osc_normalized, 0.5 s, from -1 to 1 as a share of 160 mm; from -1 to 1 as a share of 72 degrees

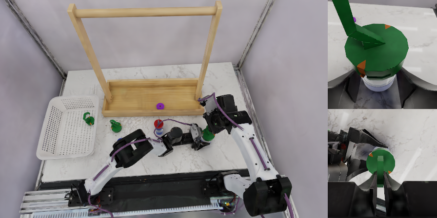R 246 -265 154, 42 21 -88, 46 -89 0, 10. L 243 -264 34, 11 -99 -6, -99 -11 1, 56. Camera -105 -36 965, 50 -2 -87, -6 -100 -1

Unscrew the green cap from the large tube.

[-0.011, 0.001, 0.132, 0.002, 0.010, -0.024, 1.00, 0.001, -0.003, 0.008, -0.002, -0.001, 0.001, 0.64]
